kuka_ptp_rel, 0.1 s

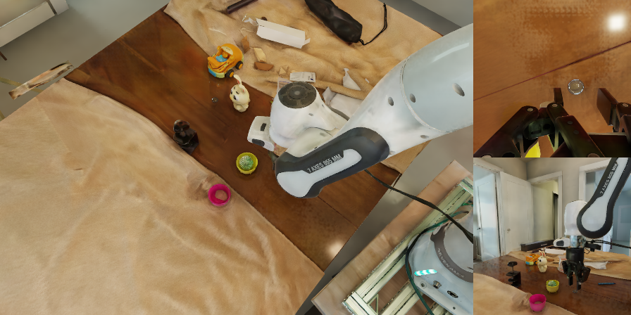R joints 52 12 -30 -148 15 157 -66, 417 146 36, -1 0 -100, -97 26 1, 42. Camera 186 478 896, 36 -28 -89, -65 -76 -2

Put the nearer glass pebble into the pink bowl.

GRIP(41.8)
